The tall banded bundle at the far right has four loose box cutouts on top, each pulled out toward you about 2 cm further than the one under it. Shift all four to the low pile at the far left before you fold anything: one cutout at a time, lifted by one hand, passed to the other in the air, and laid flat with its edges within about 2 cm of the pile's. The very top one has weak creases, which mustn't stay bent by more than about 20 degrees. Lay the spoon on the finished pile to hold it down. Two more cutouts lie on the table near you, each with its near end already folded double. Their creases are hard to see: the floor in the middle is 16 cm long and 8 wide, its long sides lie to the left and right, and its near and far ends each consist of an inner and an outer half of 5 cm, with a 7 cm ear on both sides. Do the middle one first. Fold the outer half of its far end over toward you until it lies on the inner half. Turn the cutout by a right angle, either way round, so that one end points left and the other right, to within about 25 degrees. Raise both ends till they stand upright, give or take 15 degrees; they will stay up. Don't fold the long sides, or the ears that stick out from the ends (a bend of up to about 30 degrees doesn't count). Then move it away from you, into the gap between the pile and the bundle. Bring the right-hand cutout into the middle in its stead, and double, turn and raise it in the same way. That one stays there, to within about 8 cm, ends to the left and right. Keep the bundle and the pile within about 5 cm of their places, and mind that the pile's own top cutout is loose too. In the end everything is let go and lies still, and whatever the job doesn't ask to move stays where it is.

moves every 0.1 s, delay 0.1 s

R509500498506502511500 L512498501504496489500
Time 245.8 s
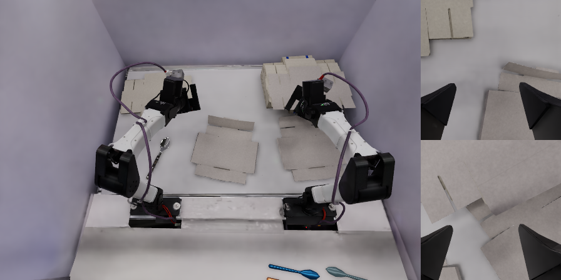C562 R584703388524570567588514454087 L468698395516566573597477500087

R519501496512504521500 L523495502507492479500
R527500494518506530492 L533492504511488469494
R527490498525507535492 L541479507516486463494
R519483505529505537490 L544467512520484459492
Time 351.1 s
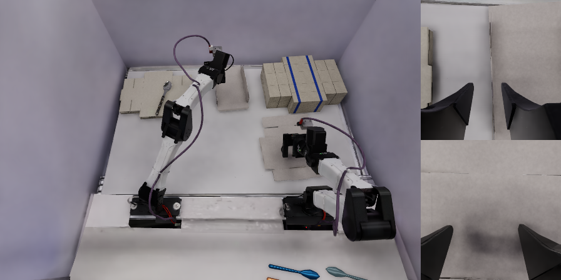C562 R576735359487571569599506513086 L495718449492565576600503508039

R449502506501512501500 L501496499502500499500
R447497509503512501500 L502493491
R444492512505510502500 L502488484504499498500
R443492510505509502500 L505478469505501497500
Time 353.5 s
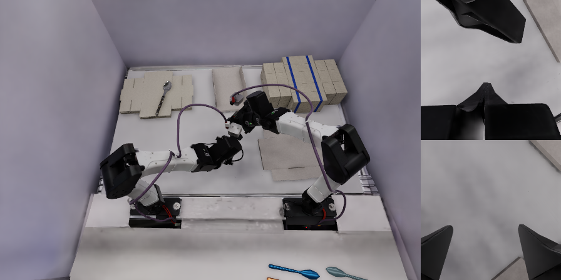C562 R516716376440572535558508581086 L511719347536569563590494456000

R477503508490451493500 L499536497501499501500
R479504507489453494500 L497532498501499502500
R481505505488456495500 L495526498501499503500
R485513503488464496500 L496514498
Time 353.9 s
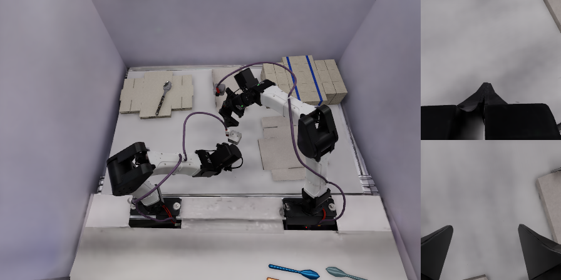C562 R507714387435576506519509598086 L510729345534571562590495456000

R489521500487472497500 L498507499
R497531493486481497500 L497506499
R499534491486488498500 L496507498
R503530489487493498500 L495507498
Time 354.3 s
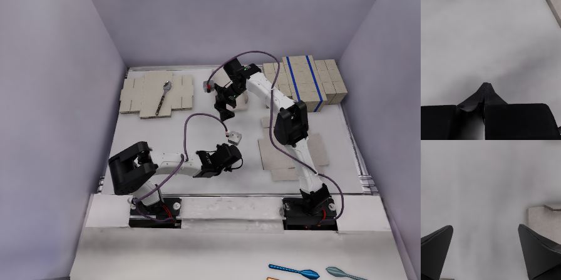C562 R501718394437577486494513599086 L511729345534571562590495456000

R502522492490496499500 L495507498
R500513493493497500500 L495507498
R500508493495498501500 L497504499
R500506492495498501500
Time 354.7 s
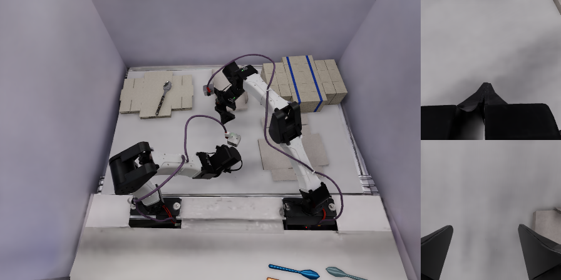C562 R501723394439577480491519598086 L509731345533570563590497457000

R500506493495498500500
R500507493495499500500
R500507493495499500500
R501508493495499500500
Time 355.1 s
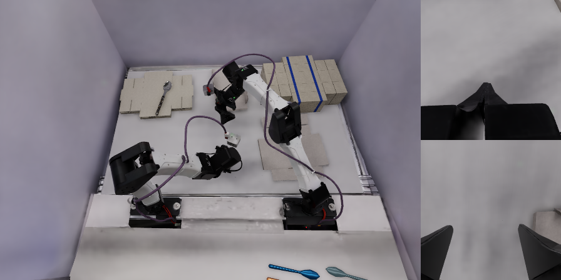C562 R501722393438576479491519598086 L509731345533570564590497457000

R501508494496499499500
R502508496497499499500
R501504498
hold
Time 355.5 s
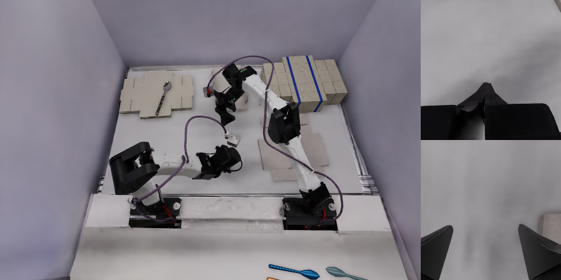C562 R501725391439576475490523597086 L509731345533570564590497457000

R500496501
R499496502
R499496502
R499496502
R499496502
R499496502
R499497502
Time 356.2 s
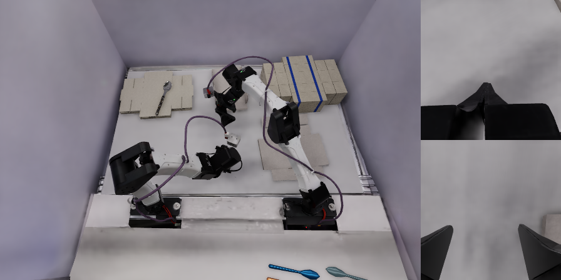C562 R501725391439575475489524597086 L509731345533570564590497457000

R500497501
hold
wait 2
R522496494502512500500
R544493488503523500500
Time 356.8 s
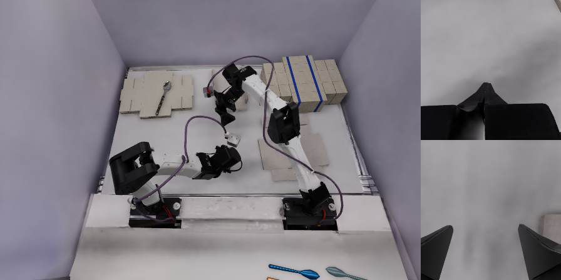C562 R501725391439575475490523597086 L509731345533570564590497457000

R563486484505534500500
R562468504515540502500
R556467516520542503500
R558479510516542501500
